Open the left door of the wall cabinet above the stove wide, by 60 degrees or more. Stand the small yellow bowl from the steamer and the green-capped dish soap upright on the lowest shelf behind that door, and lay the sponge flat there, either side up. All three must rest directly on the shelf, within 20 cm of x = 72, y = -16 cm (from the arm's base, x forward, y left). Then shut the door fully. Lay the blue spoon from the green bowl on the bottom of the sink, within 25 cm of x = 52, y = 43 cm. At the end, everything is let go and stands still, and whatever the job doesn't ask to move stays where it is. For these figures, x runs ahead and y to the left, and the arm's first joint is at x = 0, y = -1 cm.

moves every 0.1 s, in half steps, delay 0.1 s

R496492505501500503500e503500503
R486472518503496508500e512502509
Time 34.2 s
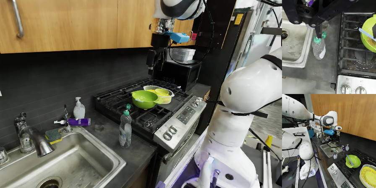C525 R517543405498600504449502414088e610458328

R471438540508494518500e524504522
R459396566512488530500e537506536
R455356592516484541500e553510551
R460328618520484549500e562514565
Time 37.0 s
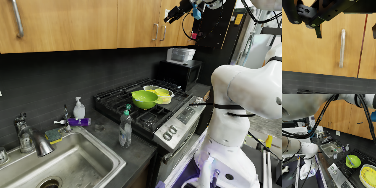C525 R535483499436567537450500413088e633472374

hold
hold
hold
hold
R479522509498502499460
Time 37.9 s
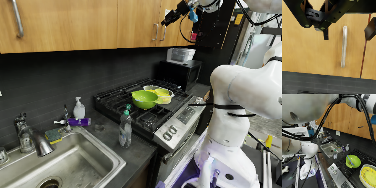C525 R530488501434566536451499413062e632473377

R456562534499504497491
R469548529500506496500
R480534524501506496500
R492524520501506496500
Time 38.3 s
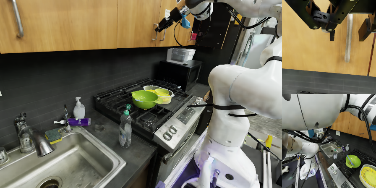C525 R522496505434566536452499412047e629473383

R498518516501506496500
R502512512499506497460
R505508509499506497460
R506506507499506497460
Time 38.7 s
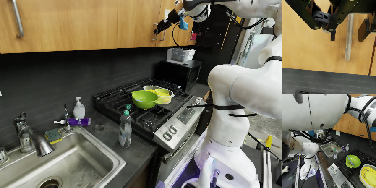C525 R521498507434566536451499413040e628473384

R506504507499506497464
R506504507499506497473
R506504507499506497482
R504504501499504497489
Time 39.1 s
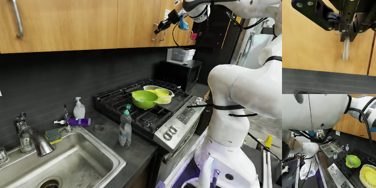C525 R521498508434566537451500413011e627473384

R504504501499504497489
R504504501499504497489
R504504501
R504504501
R504504501
R504504501
R523504479498500499490
R545504457498496499490
R564504435498492499490
R560504440498492499490
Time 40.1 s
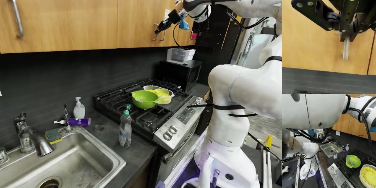C525 R523498506435566537450500413011e628473383

R565504427498488499490
R566504419498484499490
R572504406498482499490
R559504422500484500490
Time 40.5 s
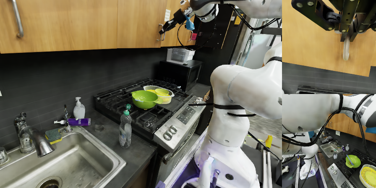C525 R530498499435567536452500412011e634474376

R557504415500482500490
R556504408500482500490
R557504400500480500490
R548504411500482500490
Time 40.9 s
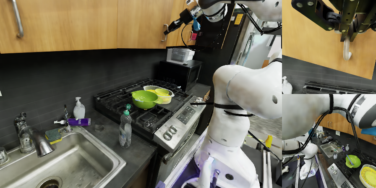C525 R536498490433567532456500410011e640478369

R543504414500484500490
R535504421500484500490
R531504426501486498490
R527504431501486498490
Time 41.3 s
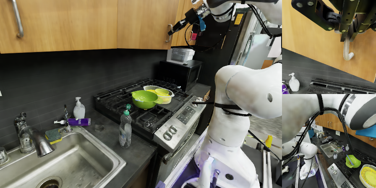C525 R540499482431566529460499408011e645483363

R525502437501488498490
R521502442501488498490
R519502445501488498490
R519502447501488498490
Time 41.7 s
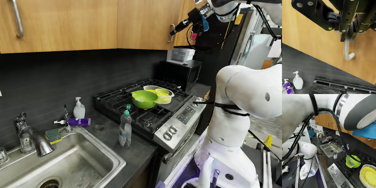C525 R542499477431566528462499408011e647485359

R518502449501488498490
R516502448501488498490
R516502455501490498490
R514502458501490498490
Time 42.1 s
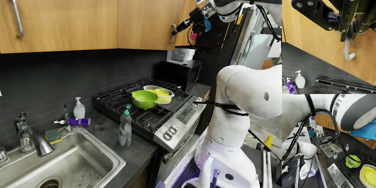C525 R543499474430566527463500407011e649487357

R512502464499490497490
R511502466499492497490
R511502468499492497490
R511502468499492497490
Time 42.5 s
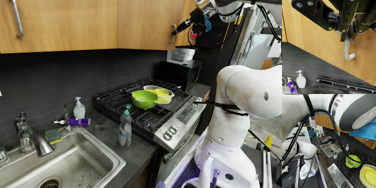C525 R544499473430566527464500407011e649487356

R509502471501492498490
R506502479
R503502488
R500502496
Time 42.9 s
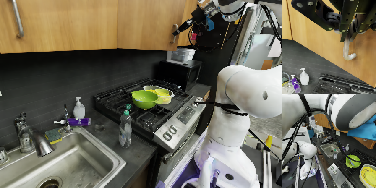C525 R545499470430567525467500406011e650489355

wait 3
R499502504
R499502504
R499502504
R499502504
R499502504
R499502504
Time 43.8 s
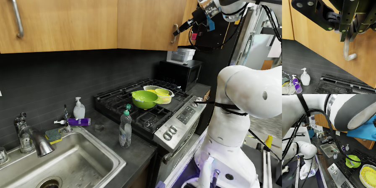C525 R545499469429566524468500405011e651490354

R499502504498502499517
R499502504498502499517
R499502504498502499517
R500498504500502500509
